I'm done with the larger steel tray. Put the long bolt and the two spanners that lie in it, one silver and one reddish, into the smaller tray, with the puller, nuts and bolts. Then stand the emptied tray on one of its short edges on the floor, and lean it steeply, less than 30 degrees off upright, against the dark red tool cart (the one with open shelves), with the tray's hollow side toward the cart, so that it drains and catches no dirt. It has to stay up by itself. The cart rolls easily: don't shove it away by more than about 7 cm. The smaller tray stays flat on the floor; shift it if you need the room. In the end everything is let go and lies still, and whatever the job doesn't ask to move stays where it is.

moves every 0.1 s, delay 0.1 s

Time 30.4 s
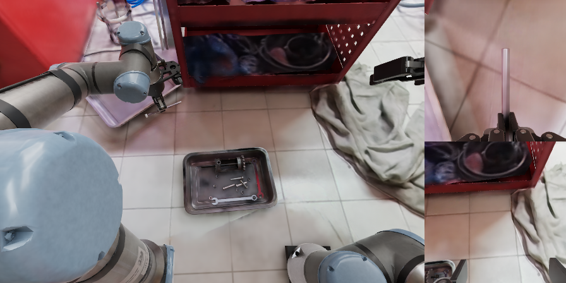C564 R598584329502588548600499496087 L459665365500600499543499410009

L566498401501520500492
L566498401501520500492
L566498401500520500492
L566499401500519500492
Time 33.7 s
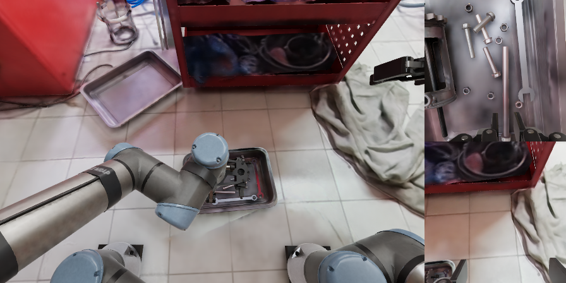C564 R598584329502588548600499496087 L502673297500600500496500400020

L415473556507513497500
L407486561508515497506
L403494563508515497506
L401497565508516497507
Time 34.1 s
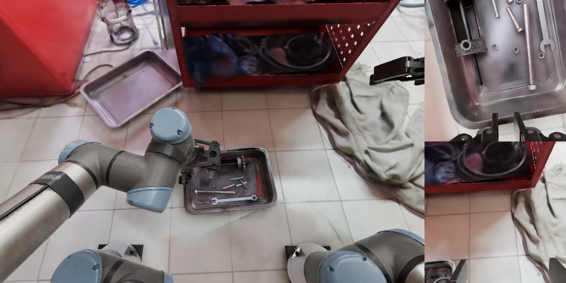C564 R598584329502588548600499496087 L484665310503600505485506401020

L400499565508516497507
L399499565509516496505
L398500565509516496500
L398500566509516496500
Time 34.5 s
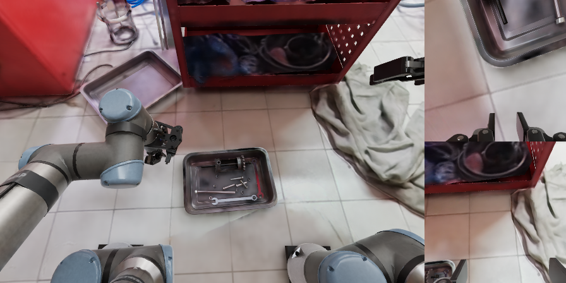C564 R598584329502588548600499496087 L460664327508599511473513405027

L398500567509516497500
L398500567509516497505
L398500567508516497500
L398500566508516497506
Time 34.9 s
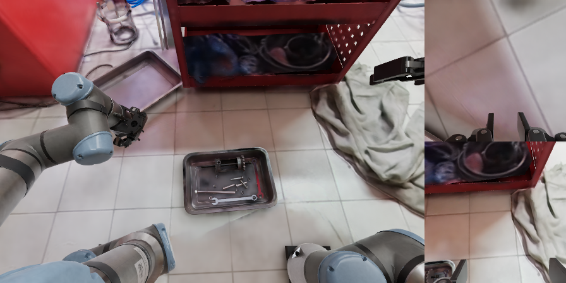C564 R598584329502588548600499496087 L436664343513598517461520410029

L398500566508516496506
L398501566508516496505
L398501566508516496500
L398501566509516496500
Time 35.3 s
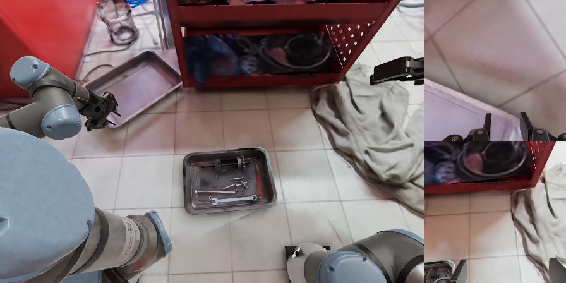C564 R598584329502588548600499496087 L412664360519596521450527418035

L399501566509516497500
L399501566509516497500
L400501566508515497500
L407505563508514497505
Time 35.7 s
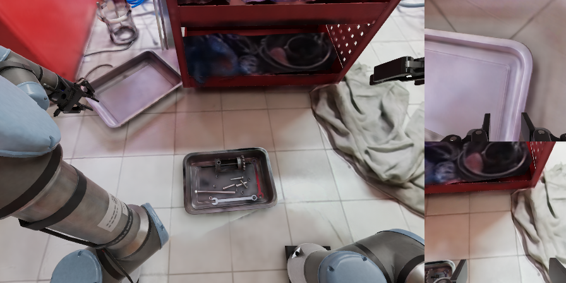C564 R598584329502588548600499496087 L388664376525594525440535428037

L415508560507513497505
L437516549505511497505
L457523540504508498505
L476524528502505498500
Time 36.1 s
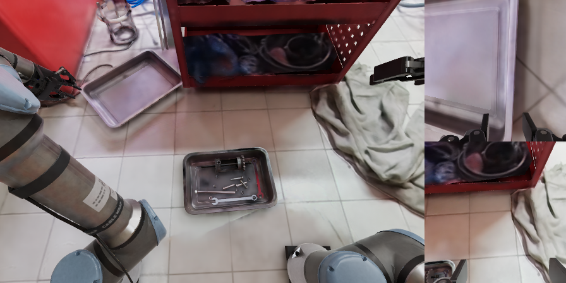C564 R598584329502588548600499496087 L368666391530592527434540437041

L489523519502503499500
L496518512
L500514508
L501509505
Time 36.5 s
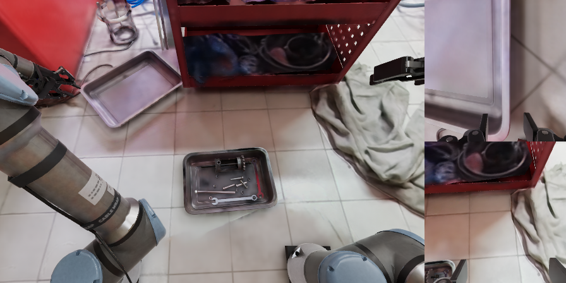C564 R598584329502588548600499496087 L364671396532591528432542440042

L502506503
L502503502
L502502501
L502502501
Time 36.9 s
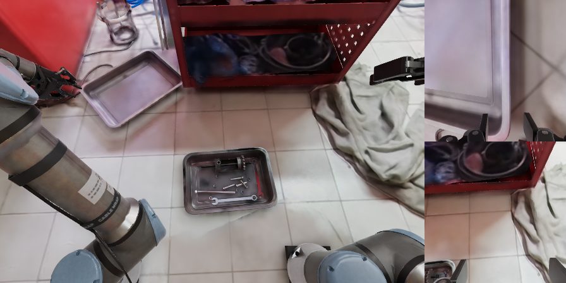C564 R598584329502588548600499496087 L364672397532591528432542440042

L502502501
L501502500
hold
hold
hold
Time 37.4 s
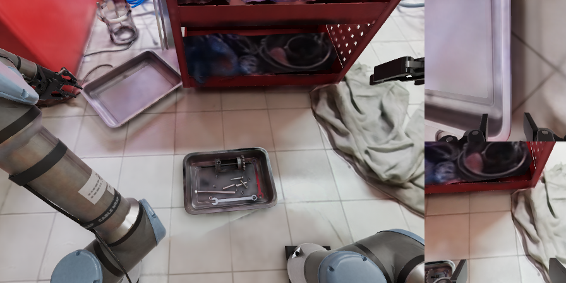C564 R598584329502588548600499496087 L365673397532591528432542440042

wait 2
L503509504
L507520507
L510528510
L512534511
L511530510
L510526508
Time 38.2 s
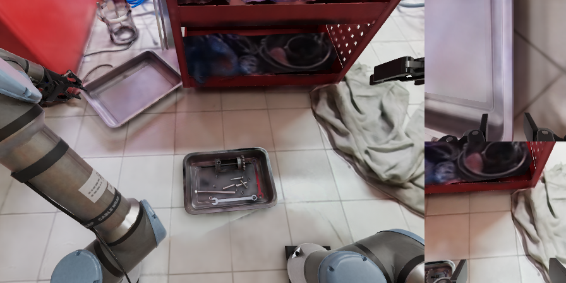C564 R598584329502588548600499496087 L367679399532591528432542440042

L507519506
L505514505
L503509503
L502505502
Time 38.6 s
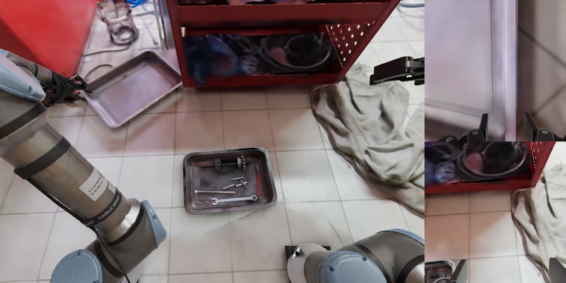C564 R598584329502588548600499496087 L368684401532591528432542440042

L501503501
hold
hold
hold
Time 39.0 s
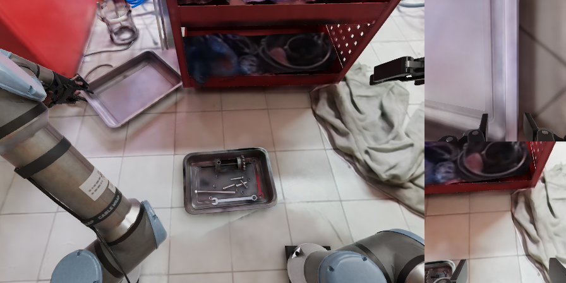C564 R598584329502588548600499496087 L369685401532591528432542440042

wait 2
L500499500499500500460
L500499500499500500460
L500499500499500500460
hold
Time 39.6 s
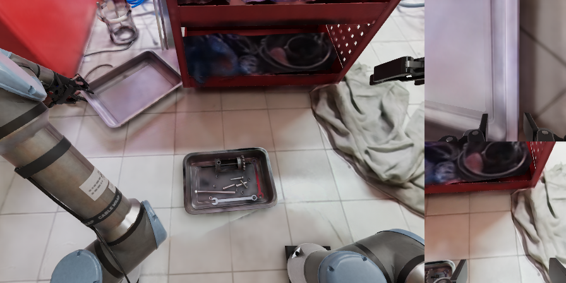C564 R598584329502588548600499496087 L369685401532591528432542440037

L500496492499498501469
L501493484499496502483
L503486467497492503486
L504479454496488505486
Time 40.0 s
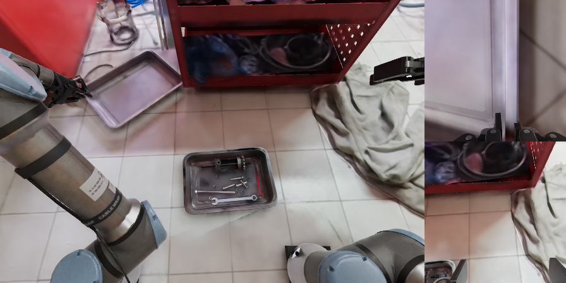C564 R598584329502588548600499496087 L369685400531591527433541439014

L506471439494484506486
L508467428492481507490
L513463421491480508490
L517462418490478508490
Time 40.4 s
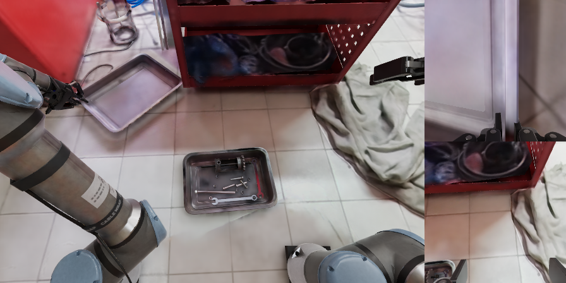C564 R598584329502588548600499496087 L371679387524594525439535429014

L523461417490478508490
L527460418489477508490
L533460420489476507490
L538460421488476506490
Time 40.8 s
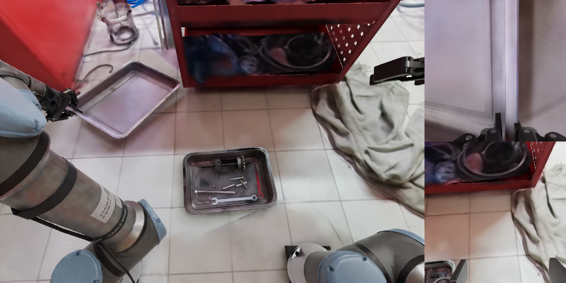C564 R598584329502588548600499496087 L375670367513597520451524416014

L543460425488475506490
L548460427487475505490
R489502500499501502500 L553459431486475505490
R478503500499503504500 L557459434486474504490
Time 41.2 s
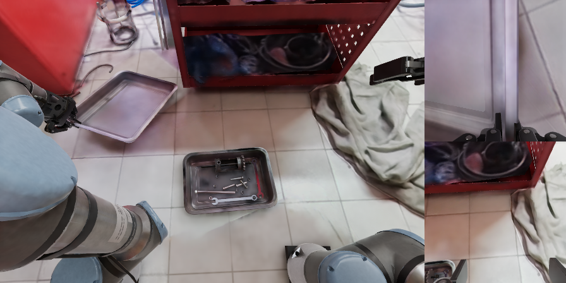C564 R598584329502588548600499496087 L385660348505599512469513406014

R454507500497506508500 L562458439485473503490
R434510501496509512500 L565458443485473502490
R414514501495511515500 L569458449484472501490
R401516501494513518500 L573457453484471501490
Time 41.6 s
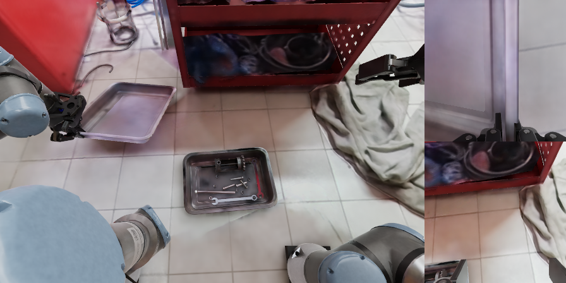C564 R589586329499588547600505492087 L399650333501600500490500400014

R393517500494513519495 L576456461483470500490
R389518500493514520495 L578456466483469499490
R387518500493514520493 L580455474482468497490
R386518500493514520490 L582455480481467496490
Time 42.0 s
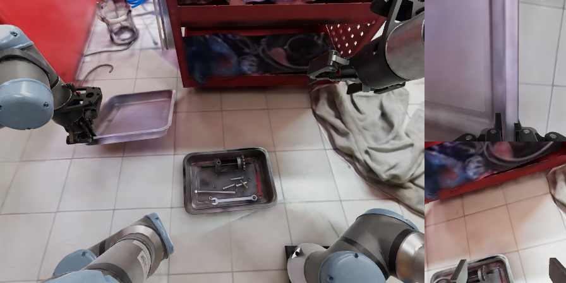C564 R564589330490589543596520481086 L417640323503599486515485402014

R385519499493515521494 L583454489481465494490
R385519499493515521500 L584454496481464492490
R385519499493515521500 L577458503482465491490
R385518499493514521500 L570461509483466490490
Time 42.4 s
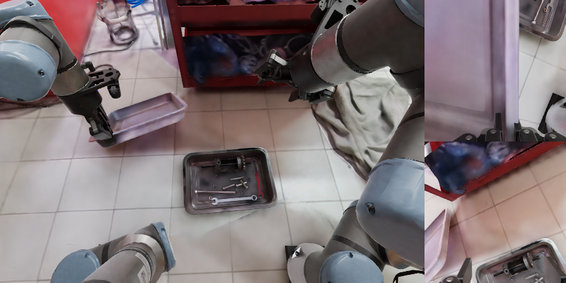C564 R536593331479589541588535468078 L437629320514595473541470414014

R385518500493514521500 L557468511486471491490
R385518500493514521500 L547473512488475491490
R386521501493514520496 L535480511491481493490
R388524503494514519500 L526485509493485494490
